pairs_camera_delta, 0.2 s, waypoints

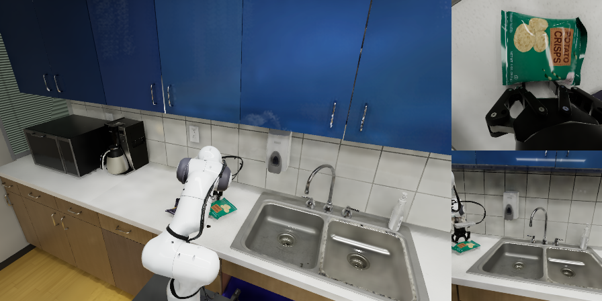R -72 328 1574, 8 95 30, -78 25 -57, 61. Camera 962, 0 -91 -41

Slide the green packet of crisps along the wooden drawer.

position x=+56 y=+29 z=-69 rotation rx=+2.6 ry=-0.6 rz=-0.2 grip=-1
